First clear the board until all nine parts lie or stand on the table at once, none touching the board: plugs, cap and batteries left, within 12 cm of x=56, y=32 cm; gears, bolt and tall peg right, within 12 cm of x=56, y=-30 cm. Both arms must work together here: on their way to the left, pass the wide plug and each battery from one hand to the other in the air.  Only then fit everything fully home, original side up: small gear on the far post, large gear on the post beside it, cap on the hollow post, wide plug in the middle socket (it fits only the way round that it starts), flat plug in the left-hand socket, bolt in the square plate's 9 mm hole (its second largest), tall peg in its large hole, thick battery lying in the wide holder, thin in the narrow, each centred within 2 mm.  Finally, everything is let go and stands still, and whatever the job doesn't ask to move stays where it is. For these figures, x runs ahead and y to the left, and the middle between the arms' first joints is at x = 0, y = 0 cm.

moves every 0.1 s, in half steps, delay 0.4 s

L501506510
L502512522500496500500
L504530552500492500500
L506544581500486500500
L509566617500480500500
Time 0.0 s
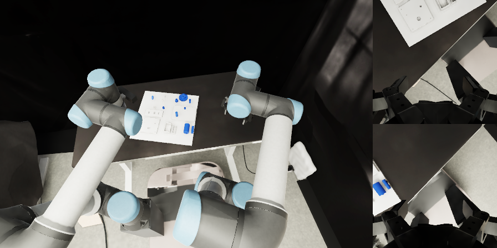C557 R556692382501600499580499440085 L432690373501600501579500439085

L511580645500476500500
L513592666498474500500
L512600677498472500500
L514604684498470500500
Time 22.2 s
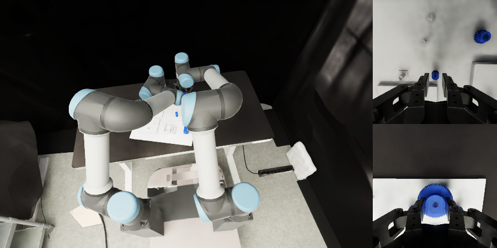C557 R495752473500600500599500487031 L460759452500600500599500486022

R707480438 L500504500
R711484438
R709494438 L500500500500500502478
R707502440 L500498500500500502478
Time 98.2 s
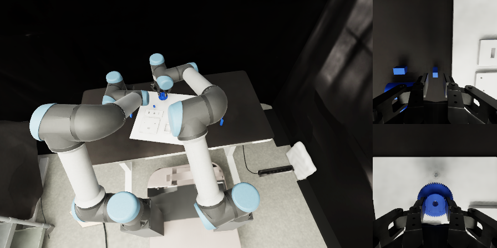C557 R458750466498600503599503487031 L408754438501600500598499482025

R498508500
R500506500
R500504500
hold
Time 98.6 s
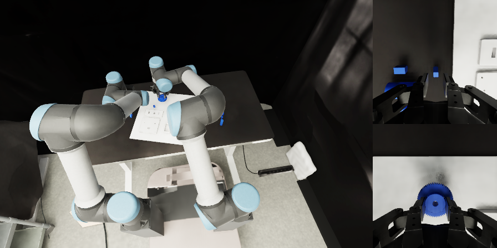C557 R457753467498600504599503487031 L408754438501600500598499483025

hold
hold
hold
hold
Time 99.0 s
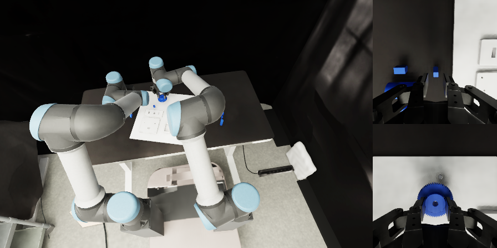C557 R457754467498600504599503487031 L408754438501600500598499483025

hold
R498504500 L502508500500498500500
R498506500 L502516500
R498508500 L502530500500496500500
R500508500 L500542498500494500500
R500508500 L500542498500494500500
R500506500 L500538498500494500500
R500504500 L500530498
R500504500 L500522498
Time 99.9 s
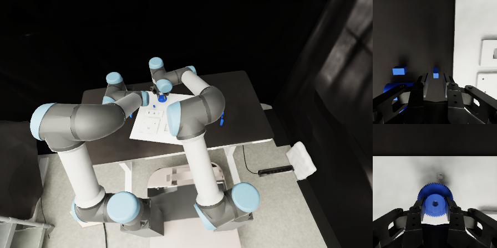C557 R457755467498600504599503487031 L408756438501600500599499484025

L500514498
R500502502 L500508498
L500504500
R500502502
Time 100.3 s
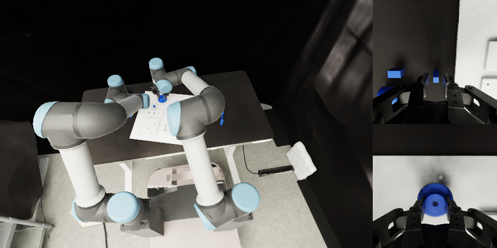C557 R457755467498600504599503487031 L408761438501600500599499486025

R498500504 L500502500500500500475
R498500504 L500500500500500500475
R498498504 L500498500500500500475
R498498504
